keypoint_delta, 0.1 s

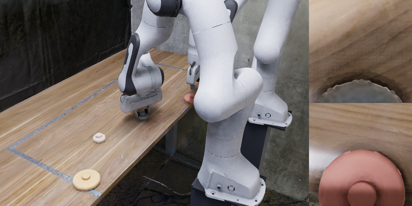R 194 658 1340, 0 100 0, 39 0 92, 76. L -59 731 1188, 0 100 0, 82 0 57, 37. Camera 757, 0 50 87, 100 0 0

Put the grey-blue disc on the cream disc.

R500500500498500496502500504 L500499499494500496506500504
